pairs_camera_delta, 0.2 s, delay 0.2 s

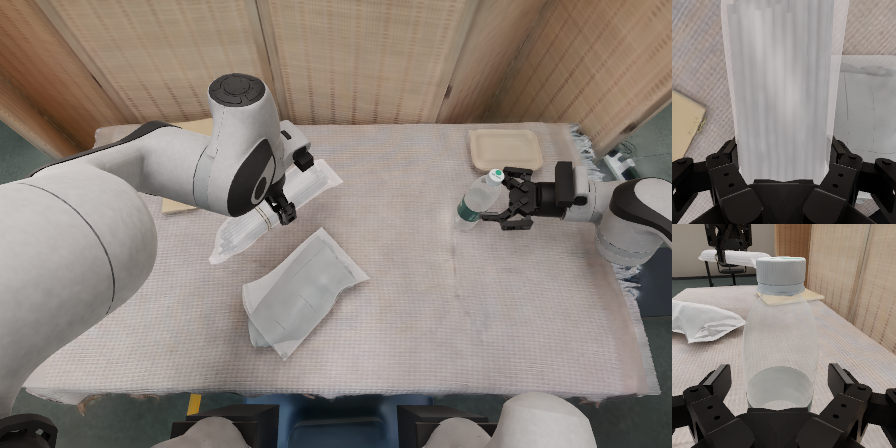R 332 -61 826, -94 -7 33, 20 -90 38, 85. L -129 -36 755, -2 40 91, 66 69 -29, 70. Camera 873, -2 -39 -92

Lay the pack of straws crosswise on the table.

L: position x=-57 y=+23 z=-18 rotation rx=+0.9 ry=+4.0 rz=+4.6 grip=-40
